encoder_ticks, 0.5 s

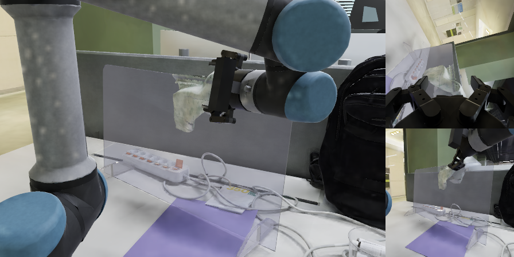R joints -251 -90 107 -26 -35 -247, 399 -126 413, 58 81 -11, 26 -6 96, 85. Camera -283 -409 555, 86 41 -31, 43 -90 0
-804,1020,3260,1747,1645,-766,85

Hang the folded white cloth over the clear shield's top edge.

done
